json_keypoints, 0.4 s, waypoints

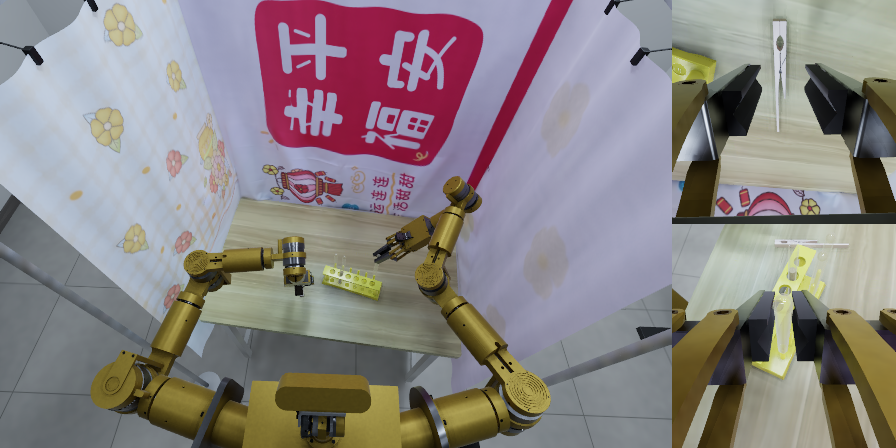R 504 -167 234, -10 64 -76, 99 15 0, 13. L 452 116 104, 33 5 -94, -14 99 0, 33. Camera -109 -7 1358, 55 0 -83, 3 -100 2
{"right": {"points": [516.3, -243.3, 325.6, 488.0, -169.1, 234.1, 520.4, -164.1, 234.0]}, "left": {"points": [411.8, 110.1, 217.2, 448.2, 142.4, 104.3, 455.6, 89.7, 104.2]}}

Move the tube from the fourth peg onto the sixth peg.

{"right": {"points": [516.3, -244.3, 320.4, 492.2, -169.9, 228.6, 516.4, -166.2, 228.5]}, "left": {"points": [412.0, 110.2, 217.2, 448.1, 143.5, 104.3, 455.7, 88.9, 104.1]}}
